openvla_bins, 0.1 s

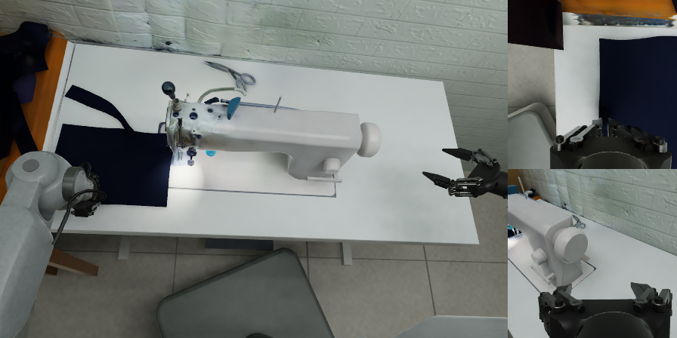R 411 -17 799, -66 -34 67, 70 -60 39, 89. L -368 75 837, -15 21 97, 4 -98 21, 9. Camera 865, 15 -36 -92

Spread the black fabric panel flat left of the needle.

128 128 128 128 128 128 255 128 128 128 128 128 128 0
